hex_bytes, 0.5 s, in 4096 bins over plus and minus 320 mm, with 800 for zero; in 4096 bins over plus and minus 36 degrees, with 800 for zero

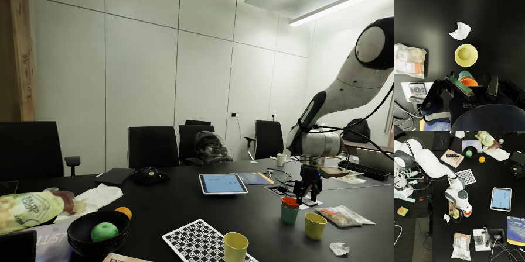R 495 387 776, 0 100 -1, -90 -1 -43, 88. Camera 511, 1 13 99, 100 -6 0

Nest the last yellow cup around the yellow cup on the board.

8F97EF816800800800002
